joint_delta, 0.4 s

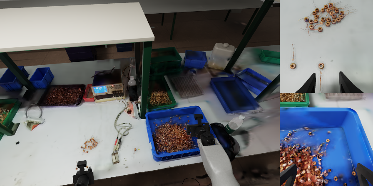R joints 5 -8 0 84 0 -28 0, 597 -299 155, 78 -8 -62, 1 -99 14, 89. L joints -30 9 7 -92 11 15 -5, 355 375 66, 72 18 -67, 17 -98 -9, 33. Torso joints -80. Base. Camera 158 61 975, 66 0 -75, 0 -100 0

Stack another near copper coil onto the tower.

L501500510520507489500501
